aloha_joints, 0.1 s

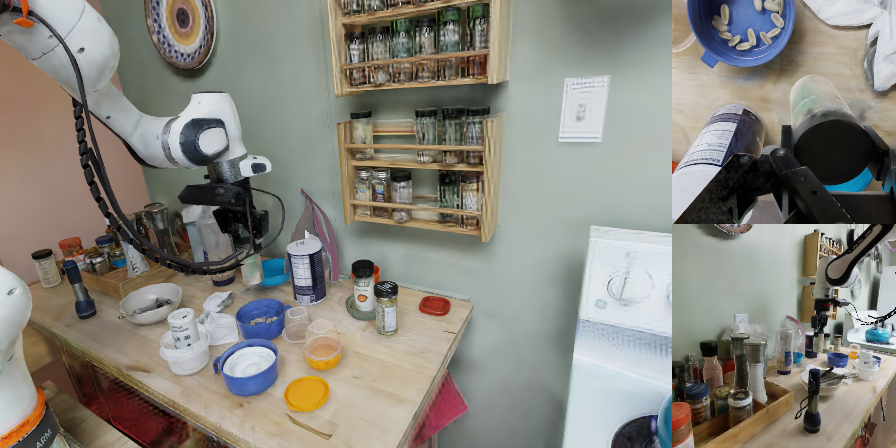R joints 10 -1 -4 -136 0 140 -1, 517 50 160, 10 1 -100, -11 99 0, 49. Camera -72 -607 516, 77 53 -35, 54 -84 -8
[0.172, -0.017, -0.074, -2.365, -0.001, 2.443, -0.016, 0.58]

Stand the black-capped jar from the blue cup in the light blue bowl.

[0.186, 0.103, -0.060, -2.210, 0.007, 2.400, 0.031, 0.11]
